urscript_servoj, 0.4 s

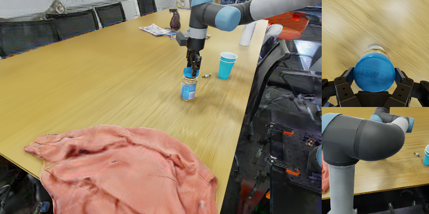R joints -197 -70 96 -116 -90 -62, 611 -49 152, 0 0 -100, 71 -71 0, 70. Camera 253 687 536, 46 -66 -60, -80 -60 4
servoj([-3.4420, -1.2249, 1.6769, -2.0265, -1.5697, -1.0840])
rq_move(45)

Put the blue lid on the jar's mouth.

servoj([-3.4394, -1.2016, 1.6992, -2.0702, -1.5697, -1.0802])
rq_move(106)
